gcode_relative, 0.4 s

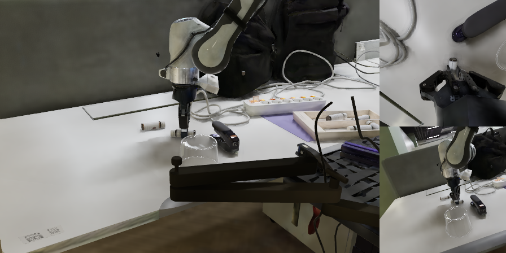R 537 350 14, 0 0 -100, -83 56 0, 23. Camera -370 870 471, 79 -47 -38, -51 -86 0

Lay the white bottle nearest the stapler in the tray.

G91 G1 X-0.6 Y-1.7 Z43.1 A0.0 B0.0 C0.0 S0.1
